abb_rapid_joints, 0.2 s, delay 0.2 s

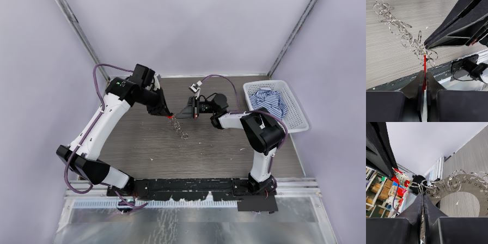R joints 29 112 57 71 -64 70, 288 51 218, -8 99 13, 56 15 -81, 3. L joints -27 88 98 -69 16 -36, 267 94 270, 30 -48 -83, -1 -87 50, 3. Camera -112 15 856, 49 2 -87, 0 -100 -3
T_ROB_R: MoveAbsJ [29.5,112.2,57.1,71.4,-64.0,69.9], vmax, fine, tool0;
T_ROB_R: g_MoveTo 2.8;
T_ROB_L: MoveAbsJ [-26.8,87.8,97.8,-69.3,16.2,-35.7], vmax, fine, tool0;
T_ROB_L: g_MoveTo 3.5;

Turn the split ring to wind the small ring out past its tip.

T_ROB_R: MoveAbsJ [29.7,112.2,57.5,70.9,-63.5,69.9], vmax, fine, tool0;
T_ROB_R: g_MoveTo 0.0;
T_ROB_L: MoveAbsJ [-27.5,87.8,97.0,-68.1,15.6,-35.4], vmax, fine, tool0;
T_ROB_L: g_MoveTo 0.0;
